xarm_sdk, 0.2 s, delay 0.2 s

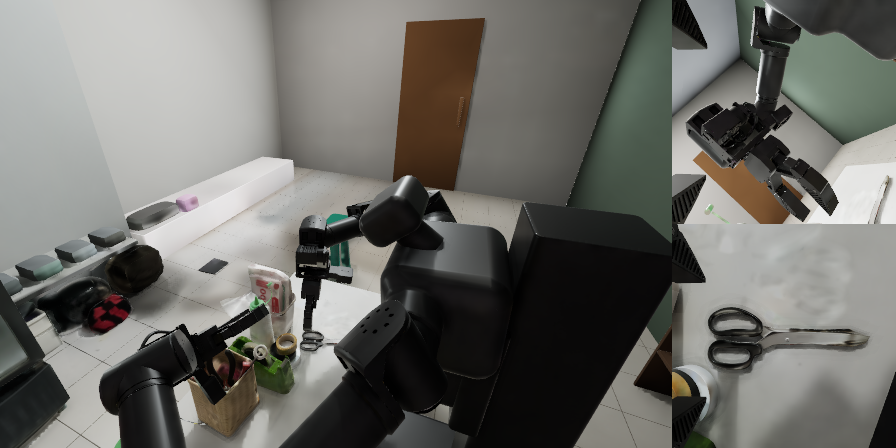R 339 -123 90, 7 2 -100, -31 95 0, 101. L 360 77 310, -37 -93 4, 70 -31 -64, 108. Camera -25 560 836, 33 -83 -45, -93 -37 0
right.set_servo_cartesian([339.0, -123.1, 90.0, 179.9, 4.2, -162.0])
right.set_gripper_position(794)
left.set_servo_cartesian([359.7, 76.7, 309.7, -86.3, 49.9, 161.3])
left.set_gripper_position(850)

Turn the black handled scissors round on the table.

right.set_servo_cartesian([339.9, -122.6, 31.8, 180.0, 4.6, -161.8])
left.set_servo_cartesian([359.8, 76.7, 309.9, -86.4, 49.9, 161.2])
